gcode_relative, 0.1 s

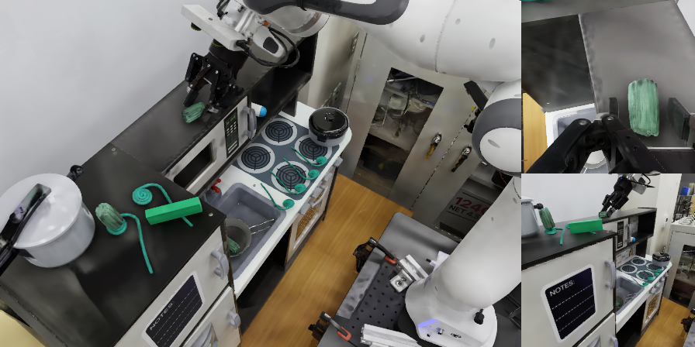R 630 82 389, 19 68 -71, 96 -27 0, 50. Camera 215 506 964, 31 -50 -81, -85 -53 0

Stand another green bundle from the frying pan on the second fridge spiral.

G4 P0
